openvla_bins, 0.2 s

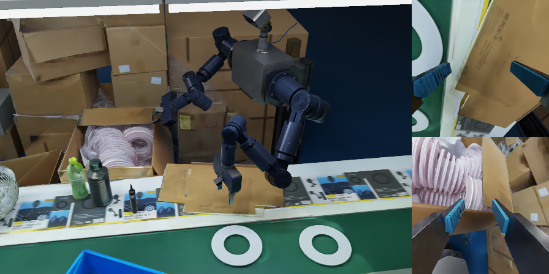R -265 -100 2033, -67 33 66, -6 -92 39, 43. L 81 239 1622, -3 82 58, -42 -53 73, 91. Base. Camera 1201, 0 -83 -56

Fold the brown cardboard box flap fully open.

128 128 128 128 128 128 116 128 128 128 128 128 128 253 136 126 128
